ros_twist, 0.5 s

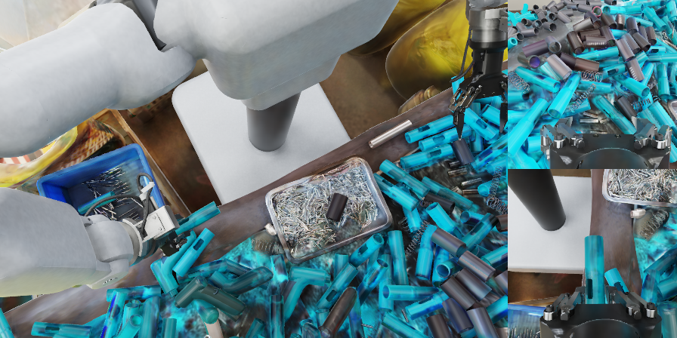R 186 -314 86, -1 31 -95, 100 5 0, 27. L 298 315 154, 79 -25 -56, -28 -96 3, 88. Camera 274 -195 973, -15 7 -99, 45 89 0

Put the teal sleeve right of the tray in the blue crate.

right_twist: {linear: {x: -0.192, y: -0.163, z: -0.067}, angular: {x: 0.01, y: 0.00, z: -0.11}}
right_gripper: {position: 0.000}
left_twist: {linear: {x: 0.000, y: 0.000, z: 0.000}, angular: {x: 0.00, y: 0.00, z: 0.00}}
left_gripper: {position: 0.088}
